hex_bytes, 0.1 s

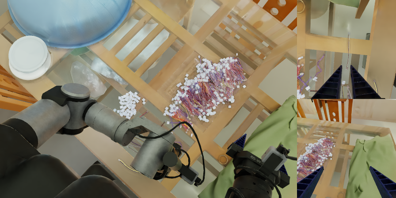R 323 766 40, 46 55 70, 85 -2 -53, 103. L 74 940 -11, 25 96 -16, -57 1 -82, 21. Camera 996, 0 97 23, 100 0 0

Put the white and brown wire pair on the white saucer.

80080080080080080000080680F8257FE7EA818CF6
